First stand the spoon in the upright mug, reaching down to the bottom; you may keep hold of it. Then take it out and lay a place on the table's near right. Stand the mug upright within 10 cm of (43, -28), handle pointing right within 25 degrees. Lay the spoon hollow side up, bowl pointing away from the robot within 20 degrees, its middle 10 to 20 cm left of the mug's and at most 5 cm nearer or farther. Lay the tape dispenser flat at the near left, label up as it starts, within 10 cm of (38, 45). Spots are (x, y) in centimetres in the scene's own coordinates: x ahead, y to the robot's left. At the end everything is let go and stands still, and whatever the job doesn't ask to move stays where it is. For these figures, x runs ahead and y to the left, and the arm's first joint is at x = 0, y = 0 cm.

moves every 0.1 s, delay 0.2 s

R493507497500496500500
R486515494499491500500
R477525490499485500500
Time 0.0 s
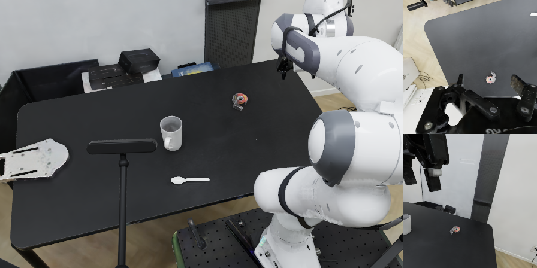C551 R575695465502598517400503496088e569614334

R471531488499481500500
R472529488500482501500
R471530487500481501500
R470530486500480502500
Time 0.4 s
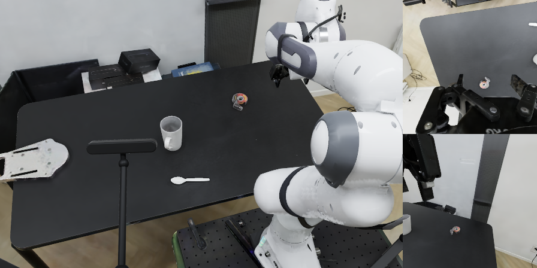C551 R569703462501599514402504481088e570614335

R471527487500481502500
R469529486500480502500
R468530486500479502500
R470528487500481503500
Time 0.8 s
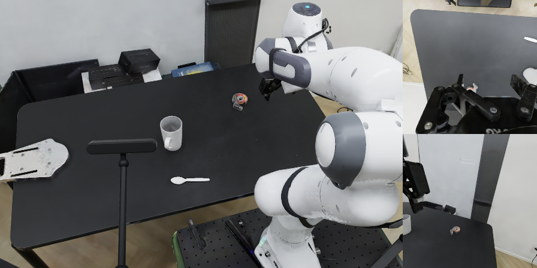C551 R561712458500599512407504464088e572614335

R470530487500480503500
R469532487500480503500
R471530488500481502500
R470531488499480502500
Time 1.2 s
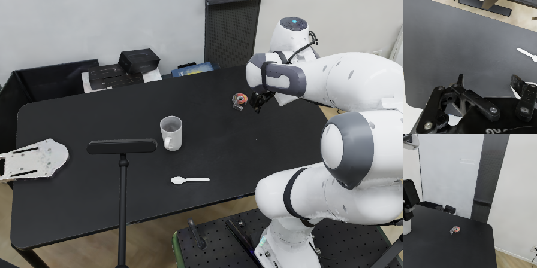C551 R552721454497599511416504446088e574613337

R469532488499480502500
R471530489499481502500
R470532489499481502500
R469533488499480501500
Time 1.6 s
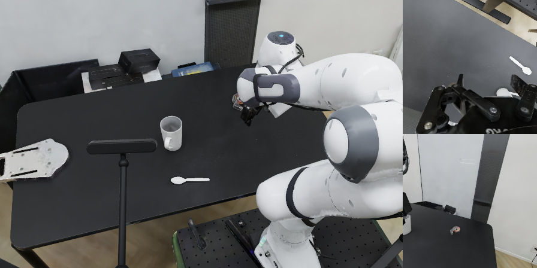C551 R544730450496600509428503431088e575612341

R471530489499481501500
R470532489499481501500
R470533489499480501500
R472531490499482501500
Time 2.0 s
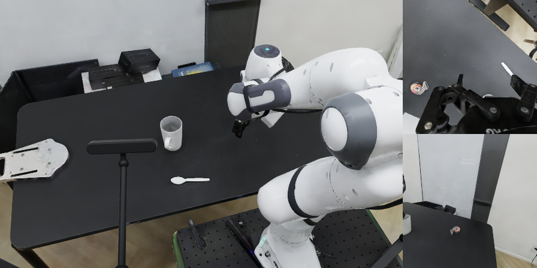C551 R535739446495600507442503418088e574610349

R472533489498481501500
R471534489498480501500
R473532490499481500500
R472534490499481500500
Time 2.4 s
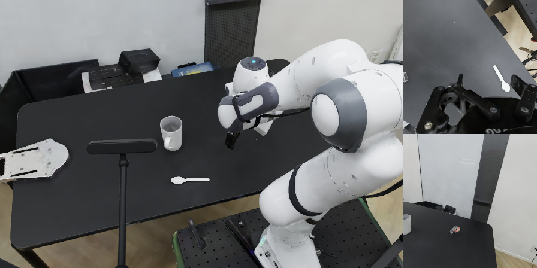C551 R526749442495600504462501408088e569609359

R471535490499480500500
R473532491499482500500
R474533492499482499500
R475531495500483499500
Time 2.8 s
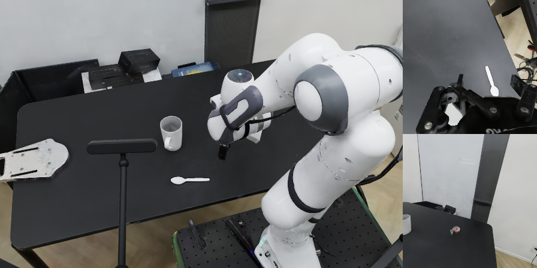C551 R518758438495600502478501403088e563609368

R476529497500484499500
R480524499500487499500
R482520500500488500500
R484517501500490500500
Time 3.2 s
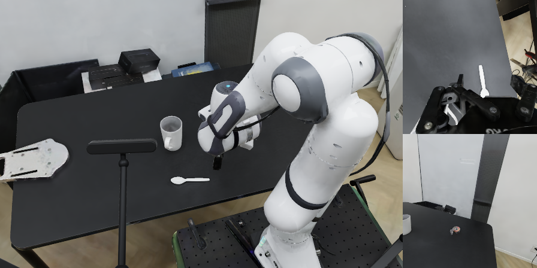C551 R512766435496600500493500400088e555610376

R486514501500492500500
R487511501501493500500
R488509501501494501500
R489508501501494501500
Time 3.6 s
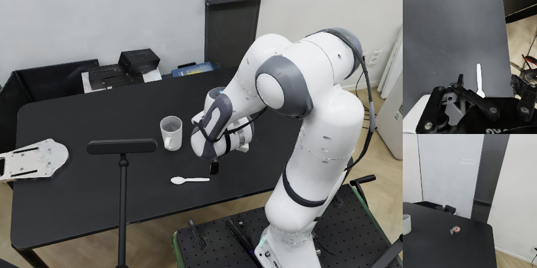C551 R509770434497600499501499400088e548612380

R489508501501495501500
R490508501501495500500
R491506501500496501500
R493504502500497501500
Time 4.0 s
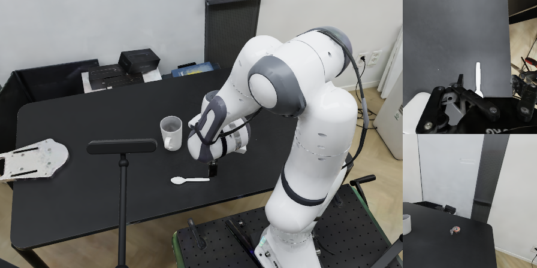C551 R507773433497600499506500400088e545613382

R494502503
R495500504
R496500504
R496499503
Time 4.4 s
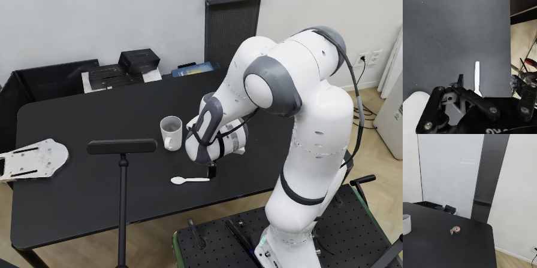C551 R507774433498600499508499400088e544614383

R497500503
R498500502
hold
hold
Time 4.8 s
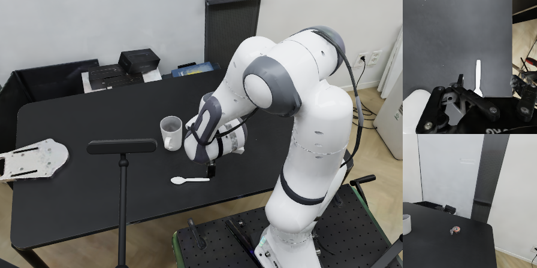C551 R505774433497600499509500400088e543614383

hold
hold
hold
hold
hold
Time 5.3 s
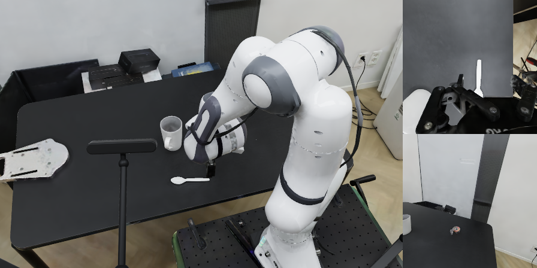C551 R506774433497600499509500400088e543614384

R499510500500500500460
R499521501500500500460
R499533501500500499460
R499539502500500499460
R498540502500500499460
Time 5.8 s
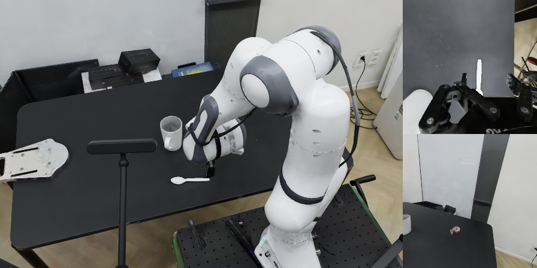C551 R505777433496600500508500400067e540616386

R498530503500500499460
R498525503499500499460
R498520503500500500462
R498516503500500500471
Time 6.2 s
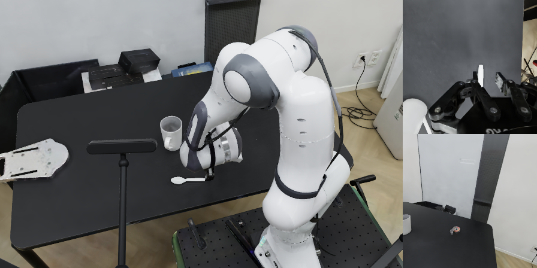C551 R505787433497600500509500400030e534621394

R499512502500500500480
R499510501500500500490
R499509501
R499510501
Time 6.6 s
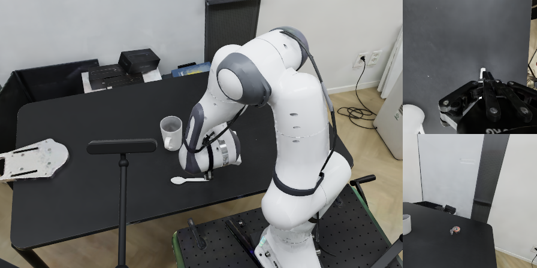C551 R505791434497600500508500400001e532625399

R500509501
R500509501
R500509501
R499506501
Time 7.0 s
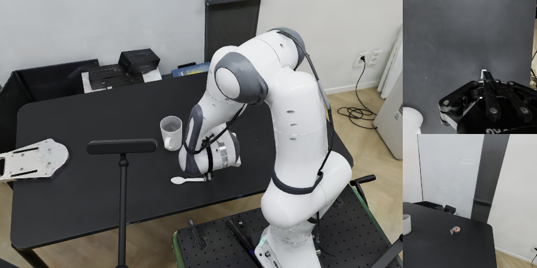C551 R505793434497600500508500400002e531627401

R499504501
R500503500
R500503500
R500503500
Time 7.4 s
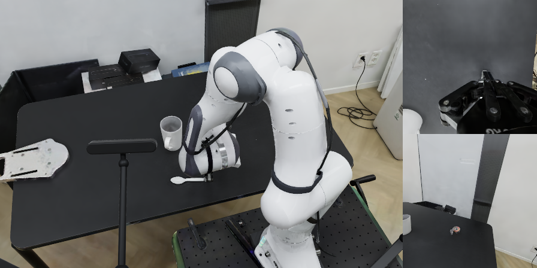C551 R505794434496600500508500400002e531627402

R500503500
R500503500
R500503500
R500503500
R500503500
R500503500
R500503500
R500503500
R500500500
R500498500
R500492500
R500487500
R500477499
R501467499
R503455498499500504539
R504446497498500508539
R507445495498500511540
R511447495498500512540
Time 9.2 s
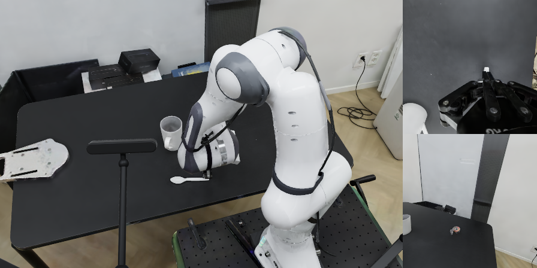C551 R503788436493600500508501400012e534624399

R512457494499500510540
R511466492499499508540
R508477491499498505540
R506484491499498502540
